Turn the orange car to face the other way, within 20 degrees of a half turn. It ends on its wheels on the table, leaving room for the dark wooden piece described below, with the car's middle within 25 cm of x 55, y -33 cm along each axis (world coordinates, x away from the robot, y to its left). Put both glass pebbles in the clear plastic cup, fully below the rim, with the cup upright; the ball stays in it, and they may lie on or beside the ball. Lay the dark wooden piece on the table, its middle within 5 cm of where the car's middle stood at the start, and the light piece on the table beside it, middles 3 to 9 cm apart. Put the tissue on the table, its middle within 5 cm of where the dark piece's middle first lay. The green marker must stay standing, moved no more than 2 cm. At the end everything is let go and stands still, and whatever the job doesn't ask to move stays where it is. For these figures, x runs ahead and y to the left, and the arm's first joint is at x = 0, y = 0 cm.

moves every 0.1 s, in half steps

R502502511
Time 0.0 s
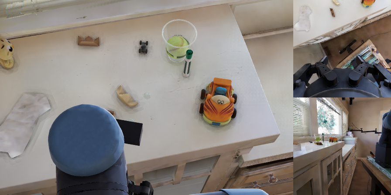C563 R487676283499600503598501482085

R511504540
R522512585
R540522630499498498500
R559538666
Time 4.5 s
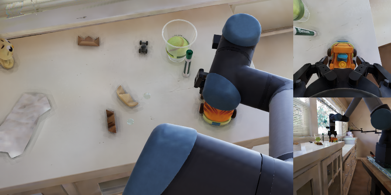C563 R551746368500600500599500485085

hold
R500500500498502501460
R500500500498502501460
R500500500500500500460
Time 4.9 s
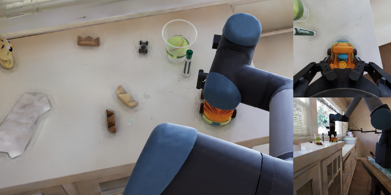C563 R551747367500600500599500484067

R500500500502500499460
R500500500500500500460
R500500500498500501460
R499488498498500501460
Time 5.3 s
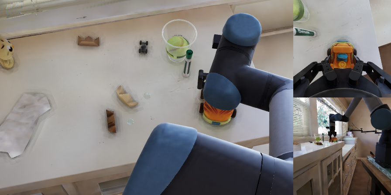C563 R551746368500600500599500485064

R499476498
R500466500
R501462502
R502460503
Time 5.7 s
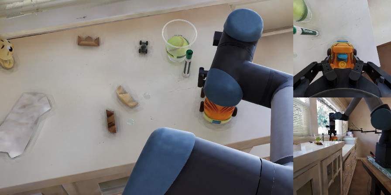C563 R551742367499600499599500485063

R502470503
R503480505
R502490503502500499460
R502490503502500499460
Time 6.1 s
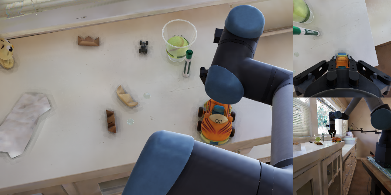C563 R551740367500600499599500485022

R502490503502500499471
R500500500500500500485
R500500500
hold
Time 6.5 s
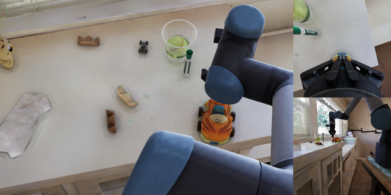C563 R551740367500600500599500485002

hold
hold
hold
R501488502500500500540
R501476502500500500540
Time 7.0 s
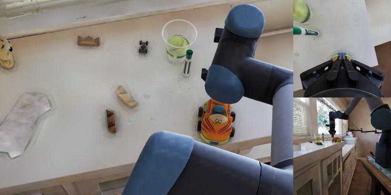C563 R551739367500600499599500485008

R499466503500500500540
R499466503500500500540
R500470493500500500540
R498476482502500499540
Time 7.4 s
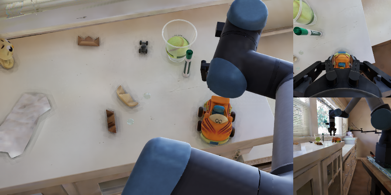C563 R551734367500600499599500485055

R496478474502500499536
R496478474500500500525
R496478474500500500513
R497484476
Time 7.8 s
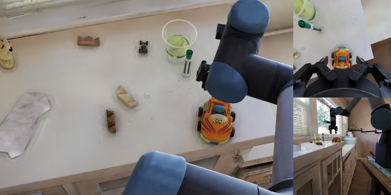C563 R551730362500600500599500485085

R497484476
R497482476
R497480472
R496480470
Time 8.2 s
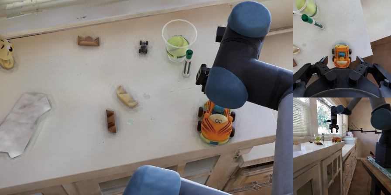C563 R550727359500600500599500485085

R497482472
R497484476
R498492485
R500496493
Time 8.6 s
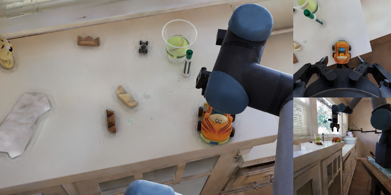C563 R549724355500600500599500485085

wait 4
R499512498
R499524498
R499534498
R499536498
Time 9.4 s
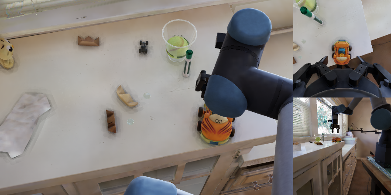C563 R549727354500600500599500485085

R499538498
R499540498
R499540498
R499528498
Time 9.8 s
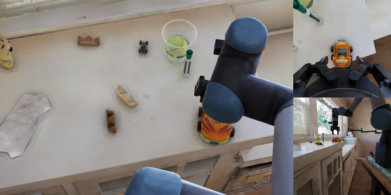C563 R549733354500600500599500485085

R497528499
R497530499
R499540498
R499540498
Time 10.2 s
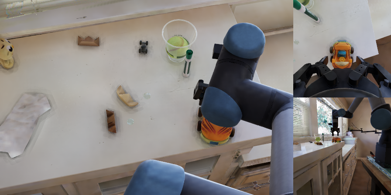C563 R549738354500600500599500485085

R499540498
R496538498
R496540498
R496528498
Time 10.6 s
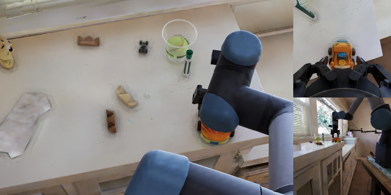C563 R549744354500600500599500485085

R499522498
R499516498
R499514498
R497510499
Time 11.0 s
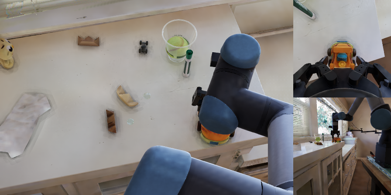C563 R549745354500600500599500485085

R497506499
R499506498
R499506498498502501460
R499506498498502501460
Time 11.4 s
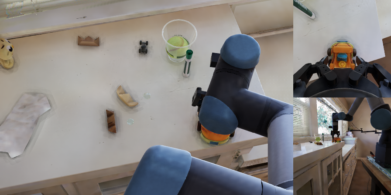C563 R549746354500600500599500484077

R498504501500500500460
R500502500500500500460
R500502500500500500460
R499502498498500501460
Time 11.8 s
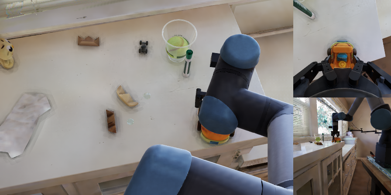C563 R549746354500600500599500484064

R499502498500500500460
hold
hold
hold
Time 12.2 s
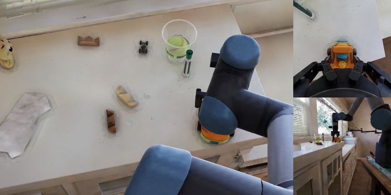C563 R549746354500600500599500484064

hold
R502498511
R503494520
R503492528
R504490526
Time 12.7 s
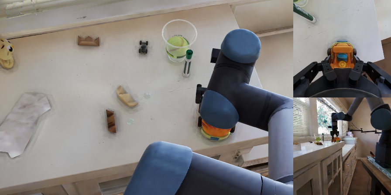C563 R550745357500600500599500484064

R504492521
R504488521
R501486525
R504480530
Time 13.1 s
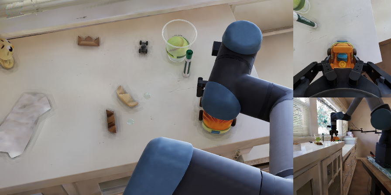C563 R550743361500600500599500484064

R503484524
R504482521
R501480521
R503474524
